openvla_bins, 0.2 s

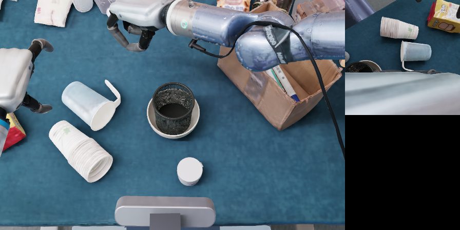R -88 -132 769, -38 68 63, -78 -60 18, 0, tips -8 104 103, -30 109 137, -34 76 91, -46 75 79, -60 76 58. L -235 -68 740, 48 -1 88, 4 -100 -4, 96, tips 7 72 135, 17 159 137, 25 79 87, 42 76 78, 55 79 64. Camera 859, 1 -42 -91

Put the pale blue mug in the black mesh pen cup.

129 126 124 133 123 129 0 128 128 128 128 128 128 128 128 128 128 128 128 128 128 128 128 128 132 125 128 132 232 128 128 128 128 128 128 128 128 128 128 128 128 128 128 128
